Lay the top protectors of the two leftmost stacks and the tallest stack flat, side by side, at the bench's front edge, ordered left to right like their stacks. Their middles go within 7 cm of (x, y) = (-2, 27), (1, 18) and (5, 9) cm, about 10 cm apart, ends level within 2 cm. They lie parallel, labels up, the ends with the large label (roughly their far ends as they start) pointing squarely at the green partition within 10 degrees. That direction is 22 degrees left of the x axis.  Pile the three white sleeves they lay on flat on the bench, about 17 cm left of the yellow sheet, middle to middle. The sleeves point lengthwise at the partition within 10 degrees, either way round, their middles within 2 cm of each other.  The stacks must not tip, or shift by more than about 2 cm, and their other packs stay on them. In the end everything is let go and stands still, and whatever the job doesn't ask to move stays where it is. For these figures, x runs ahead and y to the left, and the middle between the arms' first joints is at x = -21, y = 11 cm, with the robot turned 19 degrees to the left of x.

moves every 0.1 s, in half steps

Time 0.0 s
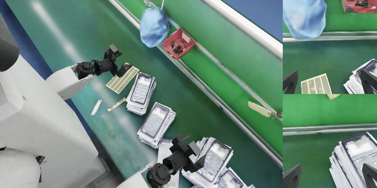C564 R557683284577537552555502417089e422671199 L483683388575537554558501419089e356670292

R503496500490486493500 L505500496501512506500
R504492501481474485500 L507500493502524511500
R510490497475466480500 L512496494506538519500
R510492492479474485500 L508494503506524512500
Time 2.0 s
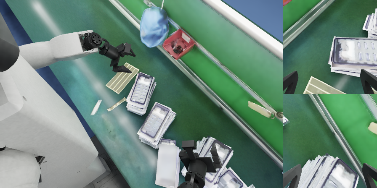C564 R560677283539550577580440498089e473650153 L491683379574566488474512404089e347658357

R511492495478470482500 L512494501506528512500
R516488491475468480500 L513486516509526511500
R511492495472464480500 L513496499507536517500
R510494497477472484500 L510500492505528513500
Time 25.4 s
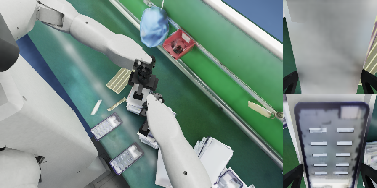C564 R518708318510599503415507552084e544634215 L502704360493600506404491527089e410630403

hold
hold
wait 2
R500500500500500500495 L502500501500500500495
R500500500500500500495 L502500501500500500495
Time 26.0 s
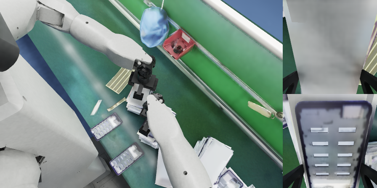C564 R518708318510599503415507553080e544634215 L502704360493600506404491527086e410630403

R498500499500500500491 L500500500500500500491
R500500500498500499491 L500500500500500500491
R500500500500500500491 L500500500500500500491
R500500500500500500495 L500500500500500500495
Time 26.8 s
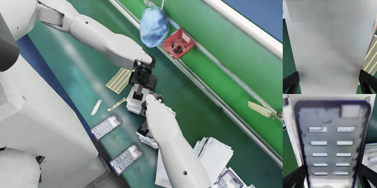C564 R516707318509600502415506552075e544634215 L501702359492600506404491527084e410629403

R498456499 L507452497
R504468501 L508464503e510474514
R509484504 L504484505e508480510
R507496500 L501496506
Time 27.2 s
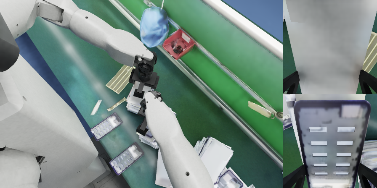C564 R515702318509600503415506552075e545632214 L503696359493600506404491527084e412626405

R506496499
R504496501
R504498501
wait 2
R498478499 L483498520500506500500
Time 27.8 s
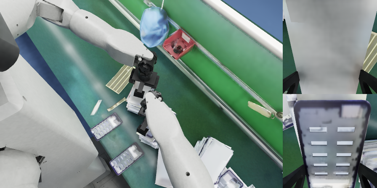C564 R515702317509600502415507552075e545632214 L503696359493600506404492528084e410625406

R495458497 L469494541498510499500
R460452484498506503500 L438490581497518500500
R430458471495512507500 L419488609498524499500
R392480456492518514500e497504500 L406492624498526499500e377434533
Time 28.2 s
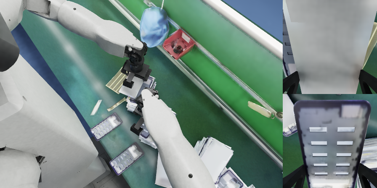C564 R508693314507600500419506559075e546631214 L492695372495600505409493541084e397619410

R374496446490522518500e490516500 L403494628498526499500e375434525
R418502464494512513500 L430496593500518500500e412452514
R419504470494512513500 L425510596500520500500e411456506
R401510457492520514500 L419524605498526499500
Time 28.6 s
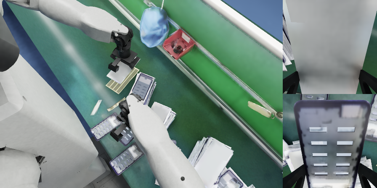C564 R490693305498600493428503569075e543635214 L479696390498600504417496556084e379610413

R374518446489524519500e472538498 L412542612497526500500
R362530442489522522500e465546495 L401560616499524502500
R398558458491516516500 L405566612499524502500
R431580473496508509500 L410568603496526502500
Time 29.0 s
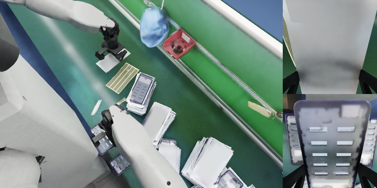C564 R470699296486598489438500578075e538641212 L465705409500600502428499570084e366605412

R471608489500504500500 L417572598498524503500
R490620498503502495500 L422576594499522502500
R504602505509500487500e446548472 L442576562499512502500
R505578506513498482500e443548467 L460574536
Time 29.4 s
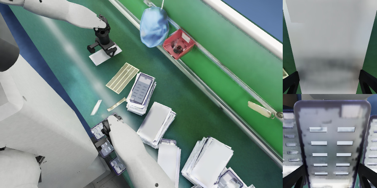C564 R469721296492600494439500579075e530649209 L450720429500600501439499579084e362605410

R495554504512498486500e447540468 L487560508
R490544498507500493500 L506548492
R494526498505500496500 L509530491
R501516506506498495500 L505522496
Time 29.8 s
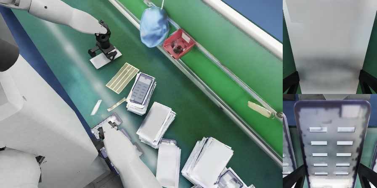C564 R467729295497600498439500579075e524654205 L450728428500600500439500579084e364608410

R504506508e479514488 L500512500
R499502504e479514488 L498506499
R491504496 L500502500
R485506490 L500502500
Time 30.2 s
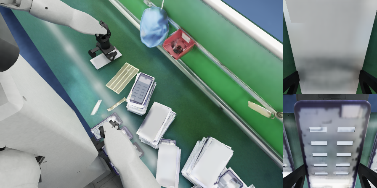C564 R470729298500600501439499579075e522655204 L450729428500600500439500579084e365609410

R492502497
hold
hold
hold
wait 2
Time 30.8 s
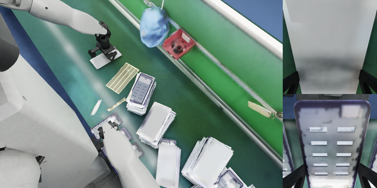C564 R469729297500600501439499579075e521655204 L449729428500600501439500579084e365609410

hold
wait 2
R500500500500500500515 L501500498500500500514
R503500500500500500515 L500500500500500500506
R501500498500500500510 L500500500500500500505
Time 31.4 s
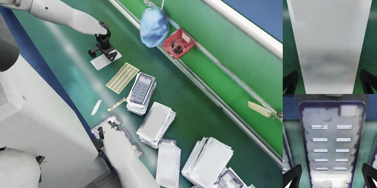C564 R469729297500600501438499579089e521655204 L449729428500600501439500579088e365609410

hold
hold
hold
R501472498 L502476497
R504446498 L503450495
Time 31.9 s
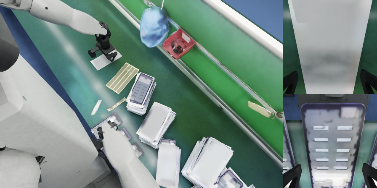C564 R468727296499600500438500578089e522654202 L449728426499600500439500580089e364608410

R532430469 L524422458498498499500
R565432438 L542400444502492497500
R604454400e536414376 L564402413500492493500
R618474380e526396355 L570416397500492493500
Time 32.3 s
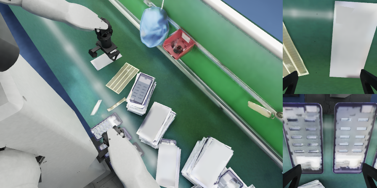C564 R478716287499600501438499579089e527646191 L456712414500600501435499576089e362604411

R611484380e517394361 L572426387499490494500
R593488392e512404382 L545454429498496496500
R593488392e507398385 L549452430499496494500
R581488408e503410405 L528468463
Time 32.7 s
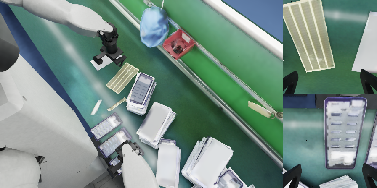C564 R491714272499600501438498579089e529632174 L465702399501600501431500572089e366605412

R585488406e498408408 L545458432498494496500
R587488404e493404412 L564452406501492496500
R571490420e491420430 L581454374499492494500
R555492436e491438447 L589462359497494490500
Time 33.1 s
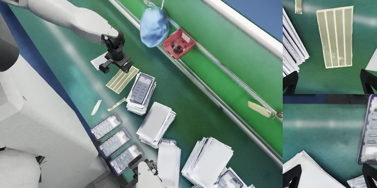C564 R504713259499600501438499579089e529618161 L474696384503600502426501567089e373608412

R529496466 L580480368497494493500e586572485
R506500492 L550490418e555554485
R496500502 L544502413497496498500
L519508442500494503500
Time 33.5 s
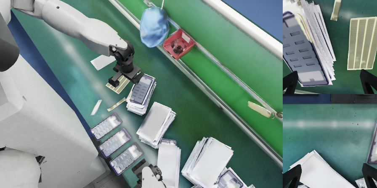C564 R508712254500600500439500579089e528614157 L488692364506600502423504563089e388620410

L543500418500494500500
L565496389498492496500
L582496362499490494500e617572452
L587496348497490493500e629574441
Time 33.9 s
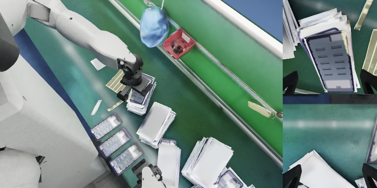C564 R507712254500600500439500579089e528614157 L498692347508600503419505559089e403628405

L586498346498488496500e636568432
L593498340498488496500e647560422
L587510348500490497500e638552421
L583522358500492497500e631544418
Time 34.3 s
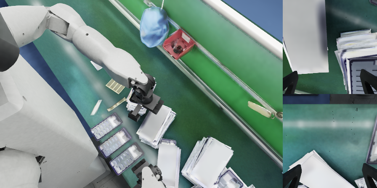C564 R507712254500600500439500579089e528614157 L509694327509600503416506554089e420637395

L565536397e595532437
L546544434e563522456
L522536472
L507524505
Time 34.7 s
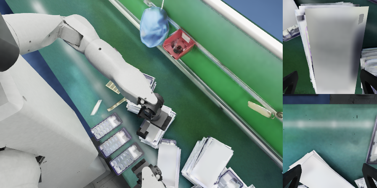C564 R507712254500600500439500579089e528614157 L516701314510599502416507553089e432641387

L502520514
L501514508
L499508502e503492507
L500504503e504490508
